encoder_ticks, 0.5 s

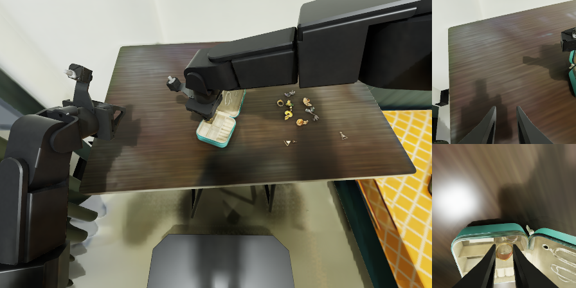R joints -79 3 110 -75 -82 -10 67, 569 52 47, 9 -3 -100, 91 -40 9, 20. L joints -1 -20 10 119 29 -12 -65, 518 266 126, 79 -21 -57, -26 -97 0, 24. Torso joints 100. Base. Camera 218 26 486, 50 0 -86, 1 -100 0
1153,2087,3299,1198,1112,1938,2816,20,2040,1824,2156,3397,2379,1915,1313,24,100,0,0,2048

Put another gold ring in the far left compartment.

1156,2083,3304,1210,1116,1943,2809,9,2040,1824,2156,3397,2379,1915,1313,24,100,0,0,2048
